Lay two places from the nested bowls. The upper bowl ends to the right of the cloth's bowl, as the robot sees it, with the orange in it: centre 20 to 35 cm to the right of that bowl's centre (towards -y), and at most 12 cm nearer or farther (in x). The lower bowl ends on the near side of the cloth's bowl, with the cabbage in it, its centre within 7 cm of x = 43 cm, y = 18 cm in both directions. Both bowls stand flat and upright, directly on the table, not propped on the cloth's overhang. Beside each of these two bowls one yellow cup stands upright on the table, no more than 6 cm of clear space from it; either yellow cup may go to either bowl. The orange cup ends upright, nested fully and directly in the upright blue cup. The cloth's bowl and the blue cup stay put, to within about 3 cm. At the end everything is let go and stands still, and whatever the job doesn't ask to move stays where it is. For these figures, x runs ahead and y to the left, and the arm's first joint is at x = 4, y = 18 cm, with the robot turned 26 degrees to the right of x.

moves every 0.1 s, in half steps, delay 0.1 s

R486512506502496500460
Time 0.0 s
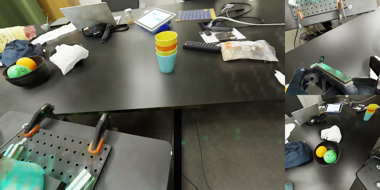C544 R428515362495595469411510545085e424410272

R472524511506494502460
R441550524512486504460
R417572532518480507460
R397592537522474509467
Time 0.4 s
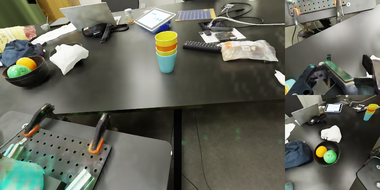C544 R424519365496596472410508542057e424410273

R387600539522472511477
R383604541524472511487
R383604543524472513500
R385604545524470513500
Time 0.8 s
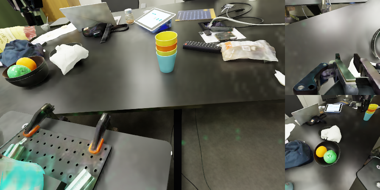C544 R407533371496598483404501530029e423411279

R385604545524470513500
R391598545522472511500
R399594543520474511500
R423574536516478506500
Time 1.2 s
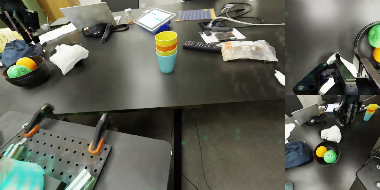C544 R387550378491599496401492514029e422414290

R443558530514482504500
R469532523508488502500
R483512518506492500500
R494500516504494500500
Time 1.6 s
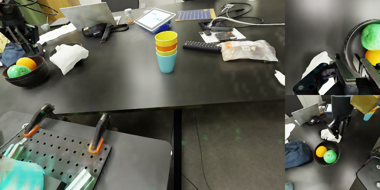C544 R381558380489599499401489507029e421417297

R496496514
R498496512
R498498510
R498498508
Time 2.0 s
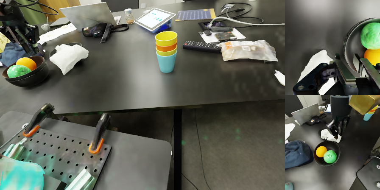C544 R381557381489599500401489506029e421417298

R498500504
hold
hold
hold
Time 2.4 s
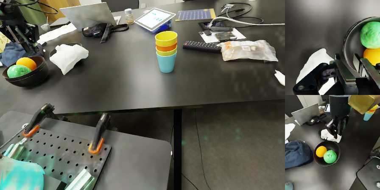C544 R380557382489599501401489505029e421417298

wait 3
R498502492500512504500
R494502484502524510500
R487508468503546520500
R485512450505566528500
R492534446503558522500
R501552448504544514500
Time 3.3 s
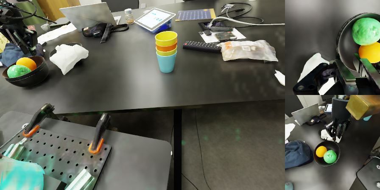C544 R376560379477597507407476527029e421418299

R505570464502528506500
R499586478500518502500
R494588492498512502500
R488584498498510502500
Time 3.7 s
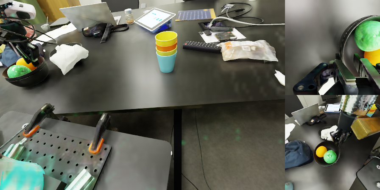C544 R376570375476596511410474535029e421421304

R488568504498508500500
R490552508498506500500
R494532508
R500516506
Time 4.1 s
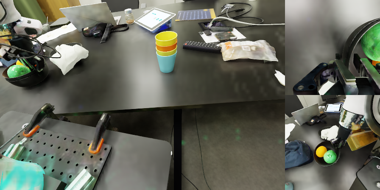C544 R374579375475596510411473536029e421426312

R504506504
R506502502
R506498502500506498471
R506496500500506498471
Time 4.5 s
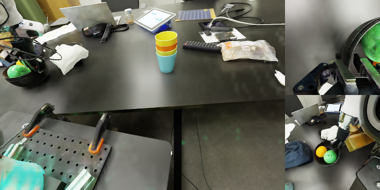C544 R373580375475596510411473536028e421427314

R504496500500504498473
R502496498500502498483
R502496498500502498490
R502496498500502500490
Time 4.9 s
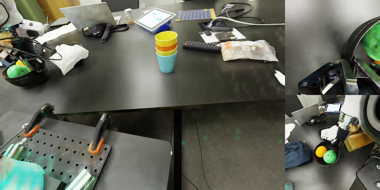C544 R374580376475596511411473537010e420427314

R502496498498502500490
R502496498
R502496498
R502496498
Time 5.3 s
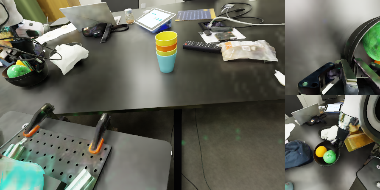C544 R374580376476596511411473538010e420427314

R502496498
R502496498
R502496498
R502496498
R502496498
R500496498
R500496498
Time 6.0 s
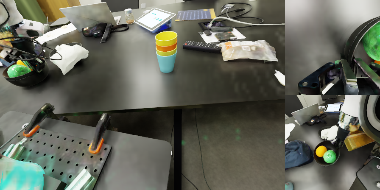C544 R374580376476596510411474538010e420427313

hold
hold
hold
hold
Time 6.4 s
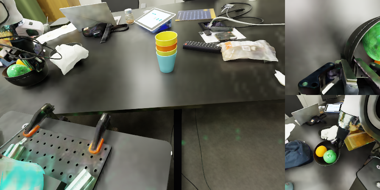C544 R374579376476596510411474538010e420427313

hold
R500482498
R500464498
R500432500
R500406498
R500388496
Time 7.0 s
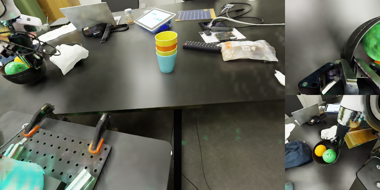C544 R374573377475597509411474537010e420423307

R502378490
R525388479
R547400467
R585434452
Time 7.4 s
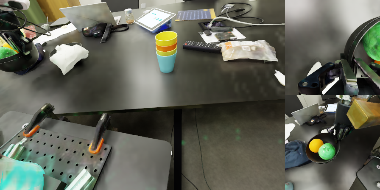C544 R375557376476597509411474538010e420416293

R616464441
R636486434
R642496432
R642496434
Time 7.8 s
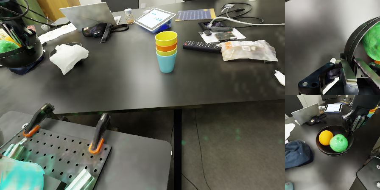C544 R394553367476597509412475539010e420411279

R638494436
R636492438506498500490
R636490440506498502490
R632492442506498502490
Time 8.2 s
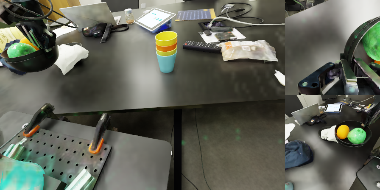C544 R415553358477597508411476539010e422410270

R628492444506498502490
R599518457506496502490
R573542468504496500490
R540570483
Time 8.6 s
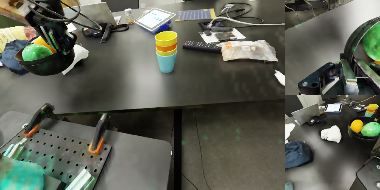C544 R432554350476597509412474539010e423410267

R522588499
R514604508
R512614512
R512608516
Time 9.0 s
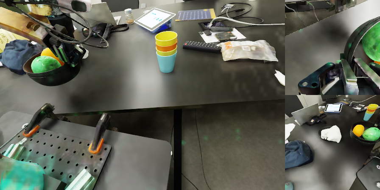C544 R433565347474596510412473539010e427411277

R515598520
R515582522
R515568520502498494490
R513548518502498494490
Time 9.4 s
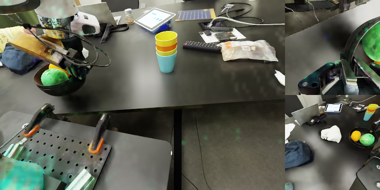C544 R433575347473596509412472539010e430414290

R512534514502498494490
R512522512504498494490
R514516510504500494490
R514512510504500492514
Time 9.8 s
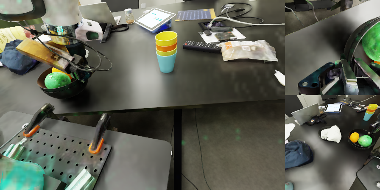C544 R433578348473596509412472538010e432416295

R516510508502500492509
R512510506502500494509
R508510502
R506510498
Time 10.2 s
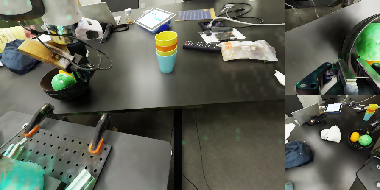C544 R434578350475596511412473538019e432416296

R506510496
R506510496
R506508496
R504506498
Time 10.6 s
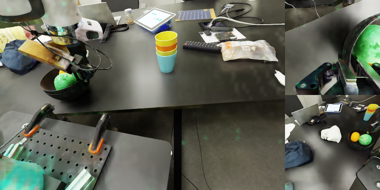C544 R434579349476596511411473538019e432417296

R502504500
hold
hold
hold
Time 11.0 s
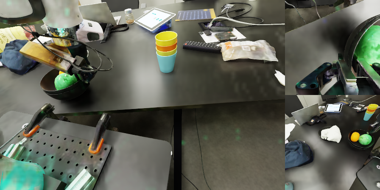C544 R434580349476597511411474538019e432417297

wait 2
R502484498498500498500
R504472496496500494500
R506462494496500492500
R506454490496502490500
R503462482496502494500
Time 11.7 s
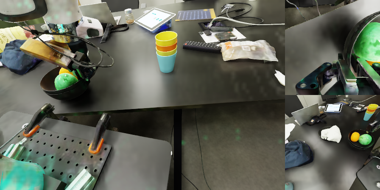C544 R436577351479597509410477537019e431416295

R499470480
R497480478
R495486478
R495490480
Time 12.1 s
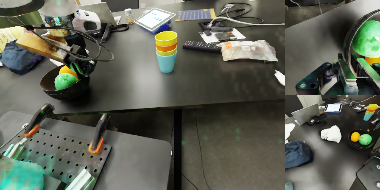C544 R436575351480598510410478538019e430415292

R493490482
R492490484498502500481
R492492490498500502481
R494494494498500502484
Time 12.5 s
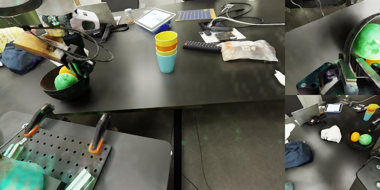C544 R436574349481598509410479538006e430414290

R498496498500500502494
hold
hold
R500486504
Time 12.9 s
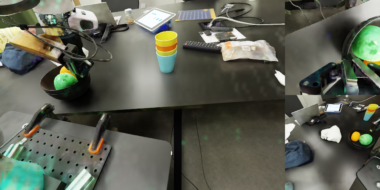C544 R435574348481598508410479538004e429413288

R500470504
R500440504
R502416502
R502390500
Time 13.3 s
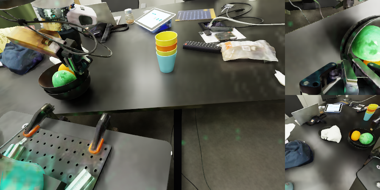C544 R435569349480598507410478538004e428412281

R506374498
R516376510
R525382523
R531414531
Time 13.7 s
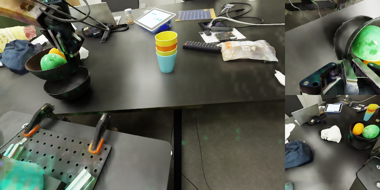C544 R435551350479598508410478538004e424410265

R531440539
R523470533
R515488526
R511498520
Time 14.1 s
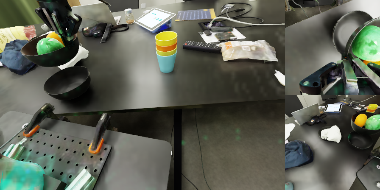C544 R438544353480598509410478538004e422410258

R509500518
R507500518
R507500518
R508500516
R504502512
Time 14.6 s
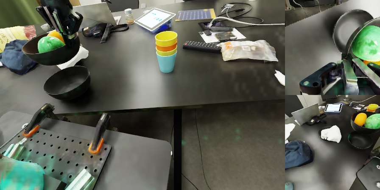C544 R439543354480598509410478538004e422410259

R502504508
R498504504
hold
hold
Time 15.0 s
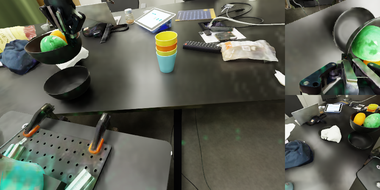C544 R439544355480598508410478538004e423409261

hold
hold
hold
hold
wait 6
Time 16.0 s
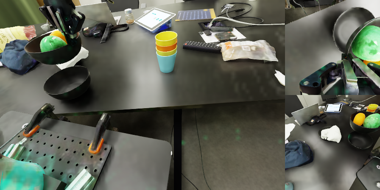C544 R439544355480598508410478538004e423409261

hold
R500500496
R500502496
R510502512
R517504528500496500496
R536506563500492500496
R553512594500486500496
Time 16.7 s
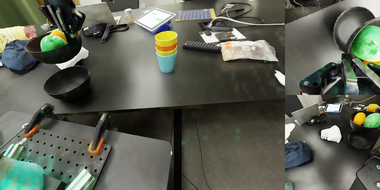C544 R440543357481598509410479538004e424410264

R573520624498482500496
R584528642496480502496
R590536651496478504496
R592540653494476506496
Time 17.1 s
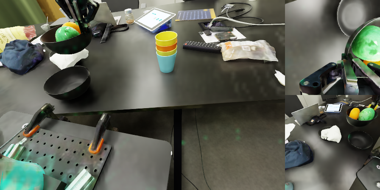C544 R450542373482598510407480532004e429411276

R592542653494476506496
R592542653494476504496
R592542655494476504496
R590542653494474504496
